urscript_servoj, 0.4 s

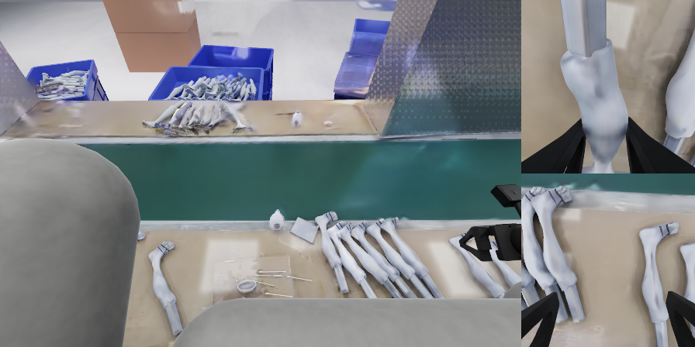R joints 41 50 56 -138 38 75 -30, 351 -432 160, 47 3 -88, 7 -100 1, 88. L joints -22 65 -30 -62 50 60 -25, 333 564 63, -5 -1 -100, 19 -98 0, 32. Torso joints 688. Base. Camera 64 61 676, 69 0 -72, 0 -100 0
servoj([0.7242, 0.8759, 0.9791, -2.4114, 0.6675, 1.3090, -0.5161]) # right
rq_move(5) # right
servoj([-0.3852, 1.1427, -0.5229, -1.0798, 0.8807, 1.0417, -0.4367]) # left
rq_move(165) # left
set_torso([0.688])
set_base([0.000, 0.000, 0.0000])

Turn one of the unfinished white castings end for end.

rq_move(1) # right
servoj([-0.3679, 1.0096, -0.4595, -0.9381, 0.7190, 1.0178, -0.4938]) # left
rq_move(255) # left
